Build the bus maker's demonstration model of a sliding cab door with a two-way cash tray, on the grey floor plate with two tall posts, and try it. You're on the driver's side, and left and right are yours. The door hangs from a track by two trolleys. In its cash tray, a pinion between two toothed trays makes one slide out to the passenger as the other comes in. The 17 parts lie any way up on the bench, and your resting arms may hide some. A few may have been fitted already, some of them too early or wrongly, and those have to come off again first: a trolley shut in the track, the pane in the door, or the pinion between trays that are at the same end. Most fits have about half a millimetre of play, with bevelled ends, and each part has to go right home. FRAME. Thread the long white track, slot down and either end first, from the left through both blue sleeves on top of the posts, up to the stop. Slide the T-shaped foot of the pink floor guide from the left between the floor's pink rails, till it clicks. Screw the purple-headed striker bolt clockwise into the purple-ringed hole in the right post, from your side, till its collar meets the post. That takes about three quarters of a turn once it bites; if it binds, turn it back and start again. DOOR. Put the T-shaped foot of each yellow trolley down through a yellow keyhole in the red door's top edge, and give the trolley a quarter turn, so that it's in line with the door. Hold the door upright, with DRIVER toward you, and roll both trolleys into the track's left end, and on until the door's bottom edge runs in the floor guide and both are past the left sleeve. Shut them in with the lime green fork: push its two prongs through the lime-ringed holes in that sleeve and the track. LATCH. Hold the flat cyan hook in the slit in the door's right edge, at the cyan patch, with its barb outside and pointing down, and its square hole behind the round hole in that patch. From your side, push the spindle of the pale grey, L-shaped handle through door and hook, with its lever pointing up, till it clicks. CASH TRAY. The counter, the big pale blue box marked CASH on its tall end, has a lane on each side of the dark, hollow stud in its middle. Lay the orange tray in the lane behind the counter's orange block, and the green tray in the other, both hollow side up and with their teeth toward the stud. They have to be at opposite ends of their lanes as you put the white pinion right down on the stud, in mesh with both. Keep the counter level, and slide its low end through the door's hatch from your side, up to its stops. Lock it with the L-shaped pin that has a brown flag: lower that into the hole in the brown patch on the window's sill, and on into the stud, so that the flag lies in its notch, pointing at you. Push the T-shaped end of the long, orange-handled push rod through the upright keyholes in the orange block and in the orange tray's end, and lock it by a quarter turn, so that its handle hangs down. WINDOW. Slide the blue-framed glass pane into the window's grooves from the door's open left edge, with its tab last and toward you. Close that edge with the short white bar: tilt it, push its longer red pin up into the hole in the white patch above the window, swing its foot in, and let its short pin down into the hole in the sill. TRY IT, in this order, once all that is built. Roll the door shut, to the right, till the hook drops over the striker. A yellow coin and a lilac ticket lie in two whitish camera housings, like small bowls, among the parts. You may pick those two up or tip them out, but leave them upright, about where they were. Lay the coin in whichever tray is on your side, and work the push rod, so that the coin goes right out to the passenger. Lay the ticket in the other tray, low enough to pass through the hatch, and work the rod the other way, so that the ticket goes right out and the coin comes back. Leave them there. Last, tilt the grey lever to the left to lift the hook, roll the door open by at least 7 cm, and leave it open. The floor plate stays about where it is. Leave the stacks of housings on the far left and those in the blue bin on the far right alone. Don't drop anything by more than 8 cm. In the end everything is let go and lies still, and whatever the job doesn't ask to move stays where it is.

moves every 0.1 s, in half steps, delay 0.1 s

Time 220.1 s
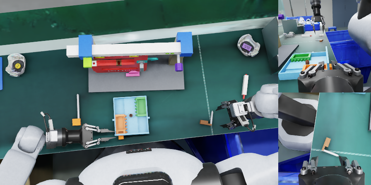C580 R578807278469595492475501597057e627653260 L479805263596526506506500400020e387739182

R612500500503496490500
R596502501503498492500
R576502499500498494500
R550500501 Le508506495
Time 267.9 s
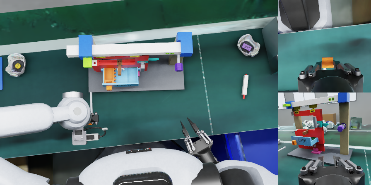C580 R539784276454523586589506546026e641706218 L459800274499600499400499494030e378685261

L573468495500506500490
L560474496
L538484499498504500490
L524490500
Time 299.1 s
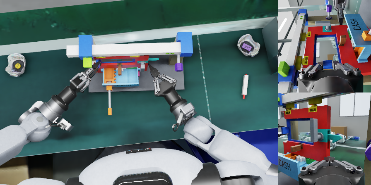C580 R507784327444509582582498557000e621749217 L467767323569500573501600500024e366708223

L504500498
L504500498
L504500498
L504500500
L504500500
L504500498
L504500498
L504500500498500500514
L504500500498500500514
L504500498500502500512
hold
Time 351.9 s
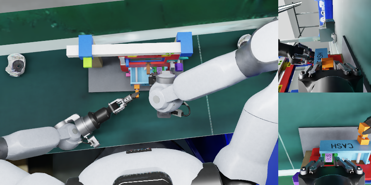C580 R519791319498591542400500496023e579656304 L500794301585499553500600502030e378728245

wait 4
R501478490502502498500
R500456478
R506442470499498512500
R516440473496494524500
R534444476494496530500e670494397 L500500494
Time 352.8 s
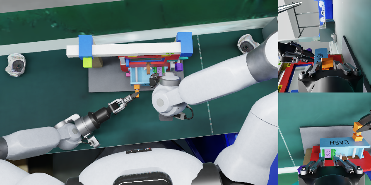C580 R520783316493590542400495496023e588653297 L500794301585499553500600502030e378728245

R536448478494496536500e684518368 L499500486
R537454481493498538476 L500500476
R537456485495498538476 L502500468
R533460492495498540486 L505500460
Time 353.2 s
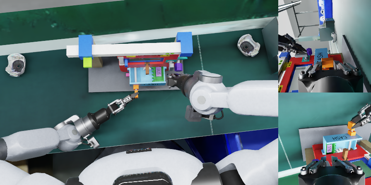C580 R527771313466586538406467492000e624664265 L500793300584499554499600503030e378728244

R528462498495500540500 L505502456
R525466510497502540500 L505502454
R515466517499500542500e500810328 L507502452
R520464525501502546500e468702357 L510502447498506498490
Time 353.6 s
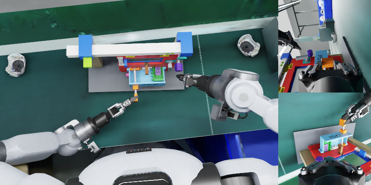C580 R530764311443575533419442490000e641700231 L499793296583499555499600504030e377728242

R534476528499506538500 L510502445498506498490
R517486513498502522500 L512502447498506498490
R513490511499502518500e500492476 L514504441496508498490
R508488507499500520500e505478482 L514504439494510498490
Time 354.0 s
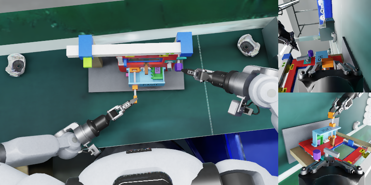C580 R534759315428561534433426492000e636721215 L499793295583498556498600505030e377728241

R514496507499500518500 L514504441494508498490
R510494507499500516500 L514504443496508498490
R506496504499500510500e508472499 L513504455496506498490
Re516454507 L506500474
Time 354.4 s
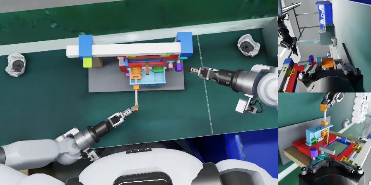C580 R536758317422553534442419492000e637719212 L500794288584499554499600504030e377728240

R502504498 L506500474
L506502472
Re507474509 L506502476
Re507476509 L503500480
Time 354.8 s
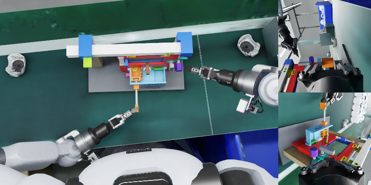C580 R536758317422553534442419492000e638715212 L500794287584499554499600504030e377728240

L503500482
L505500482
L505500484
L505500484
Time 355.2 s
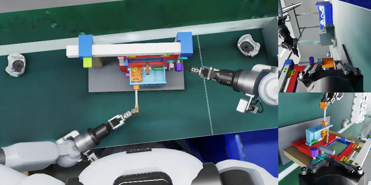C580 R536759316422554533441420492000e639713213 L500794286584499554499600503030e377728240

L503500488
L503502492
L502502496
L502502496
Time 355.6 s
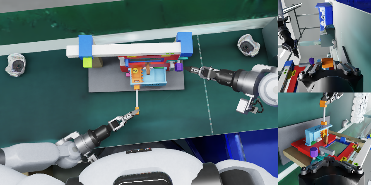C580 R536758316422553533441419492000e639712213 L501794285585498553500600503030e377728240

L500500498
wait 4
L500500496
L503500490
L503502492
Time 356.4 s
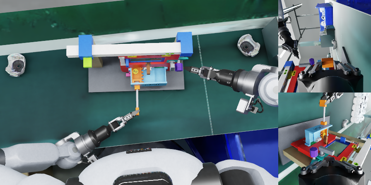C580 R536758316422553533441420492000e639712213 L501794284585499553500600503030e377729239

L502500496
L500500496
L500500496
L502500496
L502500496
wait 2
L500500498
hold
Re506480506 L500500498500502498521
Re506480506 L500500498500502500521
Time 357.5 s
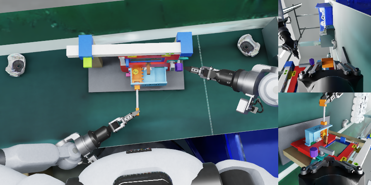C580 R536758317422553533442419492000e639712213 L501793284585498553500600503031e377729239

L500502500500500500518
L500500506500498500506
L500498506
L500498506
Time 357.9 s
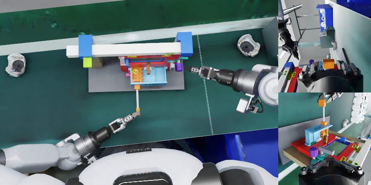C580 R536759316422554533441420492000e640710214 L501794283585499552500600502050e377729239

L500500504
L482504493
L465508482
L452512471
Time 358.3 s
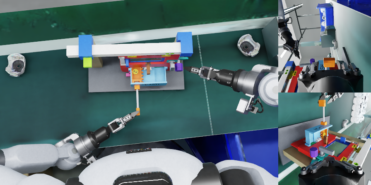C580 R536758316422553533441419492000e640709214 L498794282585498553501600503050e375727238

Re507472509 L450508466
R488508505e512458529 L442500472
R477518508 L433496477
R479516507 L447496486
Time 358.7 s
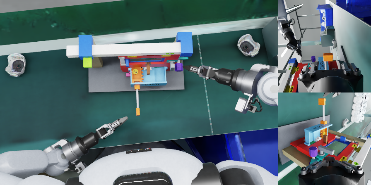C580 R534759318422553534441420492000e641704218 L486793277585498553501600503050e372722233

R480516505 L447494490
R477514508 L439488488
R480510503 L447494490
R482506501 L447494488e488472465
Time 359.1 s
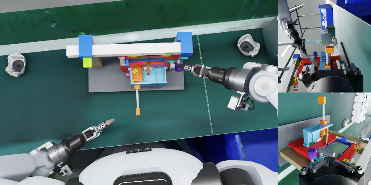C580 R530762319423554533441420492000e642699225 L475792275585498553500600503050e368715227

R480500499e502476528 L439488488e487466461
R480498495 L444494492
R478498494 L447492490
R476498496 L437488488
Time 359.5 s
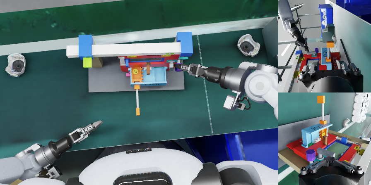C580 R527762320423554534441420492000e643696229 L465789273585498553501600503050e366709221

R480500493 L444494492
R474500492 L476500496
R468500494 L496500498
R463500491
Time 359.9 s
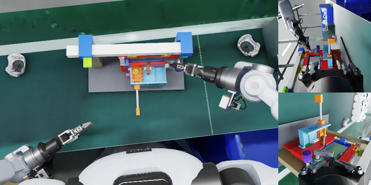C580 R523762320423554534441420492000e642693234 L458788273585498553500600503050e366706219

R461500489
R461500489 L500502496
R461500489 L500502496
R461500491
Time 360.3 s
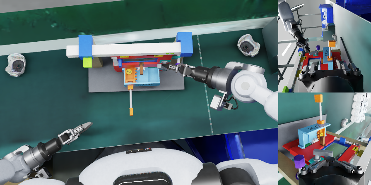C580 R517762320423554534441420492000e641688242 L458788272585498553500600503050e366706219

R461500491
R461500489
R461500489
R473498490
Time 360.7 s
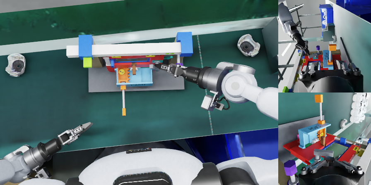C580 R510763319423554534441420492000e639684251 L458788272585499553500600503050e366706219

R476498492
R474498494 Le501502490
R472498492 Le501502488
R480498493
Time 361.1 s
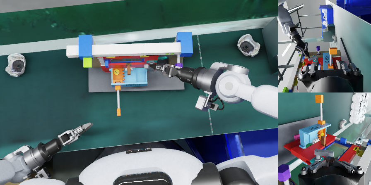C580 R507763319423554534440420492000e637682256 L458788272585498553500600503050e366706218

R484498495
R482498495
R480498495
R478496492
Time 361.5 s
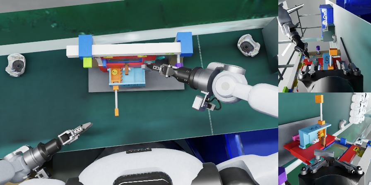C580 R505763319423554534440420492000e636681259 L458788272585498553500600503050e366706218

R478496492
R484498493
R490498493
R492498495
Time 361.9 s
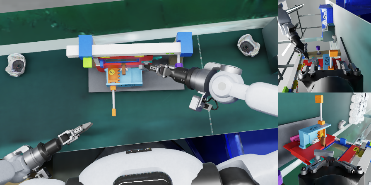C580 R503763319423554534440420492000e635680262 L458788272585499553500600503050e366706217

R492498495
R492498495
R494498496
R494498496
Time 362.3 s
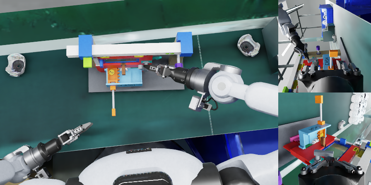C580 R503763319423554534441420492000e635680262 L458788272585499553500600503050e366706217

R496498496
hold
hold
hold
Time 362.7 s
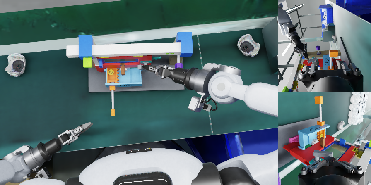C580 R502762318422554533441420492000e635680262 L458788272585499553500600503050e366706217

hold
R516492495
R535482490
R549476481
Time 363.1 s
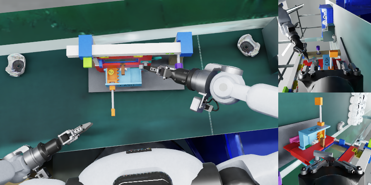C580 R505761317422554533441420492000e637683255 L458788272585499553500600503050e366706217

R550474477
R533480482
R525490484
R524496478
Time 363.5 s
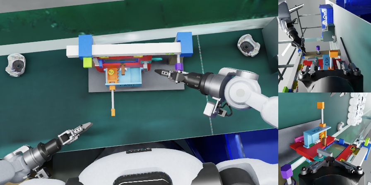C580 R513757312422554533441420492000e642691237 L458788272585499553500600503050e366706217

R521498479
R517496483
R515498487
R511498491
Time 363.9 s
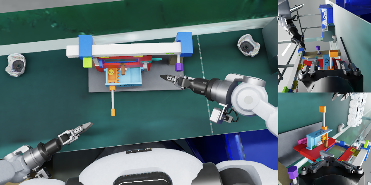C580 R517757309422553533441419492000e642697227 L458788272585499553500600503050e366706217

R509500491
R509500491
R511502491
R511502493
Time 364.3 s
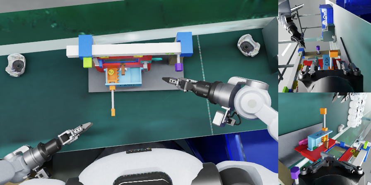C580 R518757307422553533441419492000e642701221 L458788272585499553500600503050e366706217

R508500495
R504500498
hold
hold
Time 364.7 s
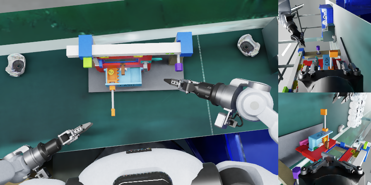C580 R520757306422553533441419492000e642702218 L458788272585499553500600503050e366706217

hold
R500502500498500500540
R500502500498500500540
R502502502500500500532
R502500502500500500513
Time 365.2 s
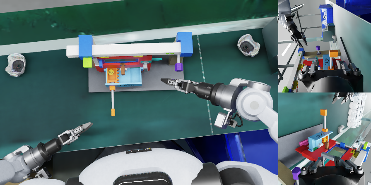C580 R519757306422553533441419492037e642702218 L458788272585499553500600503050e366706217

hold
hold
hold
hold
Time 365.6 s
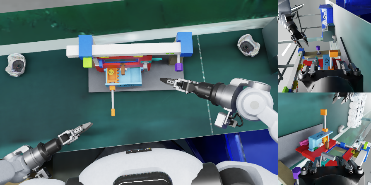C580 R520757306422553533441419492039e642702218 L458788272585499553500600503050e366706217

hold
hold
hold
hold
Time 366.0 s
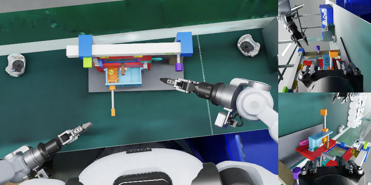C580 R520757306422553533441419492039e642702218 L458788272585499553500600503050e366706217

hold
hold
hold
hold
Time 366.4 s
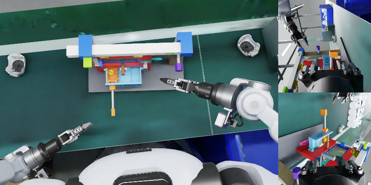C580 R520757306422553533441419492039e642702218 L458788272585499553500600503050e366706217

hold
hold
hold
hold
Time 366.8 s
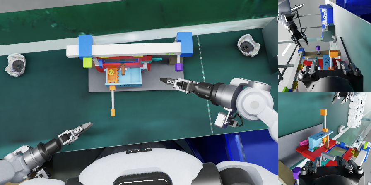C580 R520757306422553533441419492039e642702218 L458788272585499553500600503050e366706217

done
